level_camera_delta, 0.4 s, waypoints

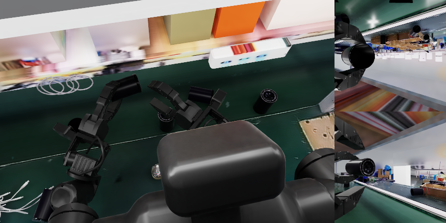R -56 643 416, -81 0 59, 0 100 0, 94. L -158 642 422, 37 0 93, 1 -100 0, 61. Camera 881, 0 88 47, 100 0 0

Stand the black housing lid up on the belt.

R463498527500500500499 L500500500500500500469
